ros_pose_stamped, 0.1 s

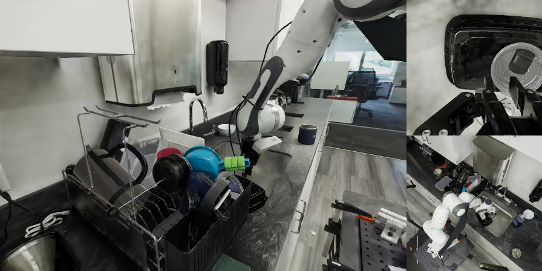R 536 -153 -10, 1 -1 -100, 32 95 0, 26. Camera 256 568 437, 54 -77 -34, -82 -57 -1
pose: {position: {x: 0.5357, y: -0.1526, z: -0.0103}, orientation: {x: 0.164, y: 0.986, z: -0.002, w: 0.004}}
gripper: {position: 0.0261}

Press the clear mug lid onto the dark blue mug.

pose: {position: {x: 0.5356, y: -0.1518, z: -0.0129}, orientation: {x: 0.167, y: 0.986, z: -0.001, w: -0.003}}
gripper: {position: 0.0257}
